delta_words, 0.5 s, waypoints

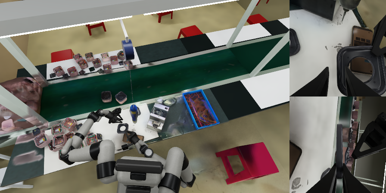R -122 1203 402, -67 27 69, -17 -96 20, 8. L -167 1186 486, 76 63 -16, -4 -21 -98, 23. Camera 1304, 1 86 51, 100 -2 0

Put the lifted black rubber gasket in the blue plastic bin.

R tipaway 0 close 8 L right 36 down 57 away 119 tipaway 4 ccw 17 tipleft 12 open 2
